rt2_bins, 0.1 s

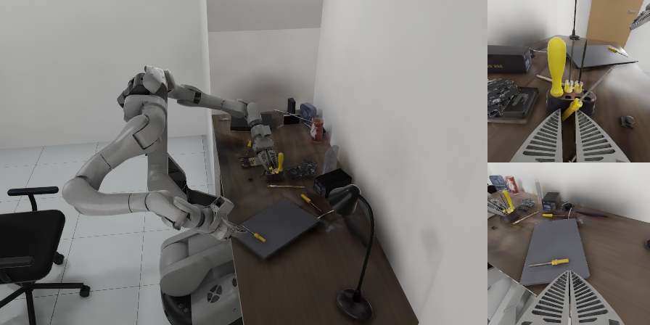R 287 -401 141, 66 35 -67, 47 -88 0, 0. L 504 129 26, 17 -84 -52, -97 -24 7, 21. Camera 122 -1543 1239, 12 82 -56, 99 -14 0

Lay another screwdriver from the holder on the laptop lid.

0 128 128 128 128 128 128 255 128 128 128 128 128 128 208
